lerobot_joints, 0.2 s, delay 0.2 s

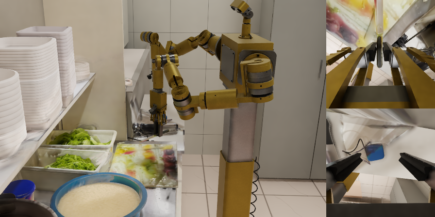R joints -54 34 89 -113 74 136 44, 364 -462 89, -1 1 -100, 0 -100 -1, 91. L joints 11 97 -22 -66 -70 106 -120, 398 86 68, 0 -2 -100, 59 -81 2, 16. Camera 556 1836 842, -10 -93 -34, -99 10 0
{"right_j1.pos": -54.0, "right_j2.pos": 34.3, "right_j3.pos": 88.6, "right_j4.pos": -113.1, "right_j5.pos": 74.1, "right_j6.pos": 135.7, "right_j7.pos": 43.9, "right_grip.pos": 100, "left_j1.pos": 10.6, "left_j2.pos": 96.9, "left_j3.pos": -21.6, "left_j4.pos": -66.0, "left_j5.pos": -70.5, "left_j6.pos": 106.0, "left_j7.pos": -119.6, "left_grip.pos": 18}

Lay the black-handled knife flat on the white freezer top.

{"right_j1.pos": -54.0, "right_j2.pos": 34.3, "right_j3.pos": 88.6, "right_j4.pos": -113.1, "right_j5.pos": 74.1, "right_j6.pos": 135.7, "right_j7.pos": 43.9, "right_grip.pos": 100, "left_j1.pos": 10.2, "left_j2.pos": 98.3, "left_j3.pos": -21.0, "left_j4.pos": -66.6, "left_j5.pos": -70.9, "left_j6.pos": 104.9, "left_j7.pos": -113.4, "left_grip.pos": 2}
